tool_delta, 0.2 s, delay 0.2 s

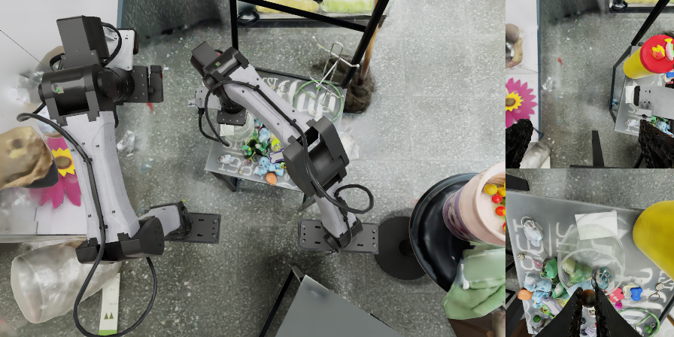R -71 865 319, 0 100 -1, 12 1 99, 13. L -258 663 319, 1 89 46, 100 1 -3, 94. Camera 982, -3 98 21, 100 3 0

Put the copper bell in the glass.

R485497551502497500495 L500500500
